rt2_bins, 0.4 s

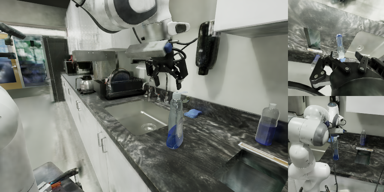R 433 -191 268, 32 -7 -95, 15 99 -2, 88. Camera -15 -391 372, 79 54 -27, 56 -83 0

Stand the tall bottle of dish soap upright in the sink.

0 138 127 129 128 118 128 0
